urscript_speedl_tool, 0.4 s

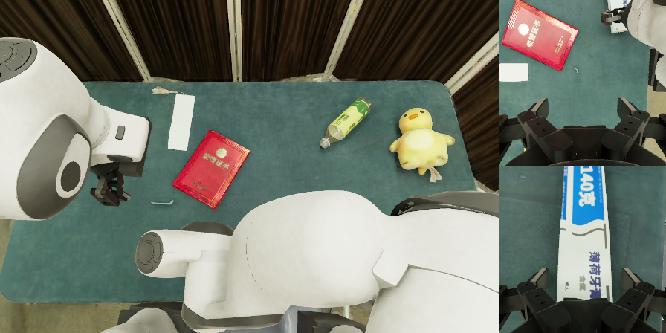R -58 829 59, 34 94 5, 12 0 -99, 85. L -235 547 193, 0 100 0, -6 0 -100, 85. Camera 864, 1 93 36, 100 -1 0

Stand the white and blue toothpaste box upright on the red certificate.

speedl(in_tool([-0.001, 0.002, 0.015, -0.02, 0.01, -0.01]), a=5) # right
rq_move(160) # right
speedl(in_tool([0.000, 0.000, 0.000, 0.00, 0.00, 0.00]), a=5) # left
rq_move(0) # left
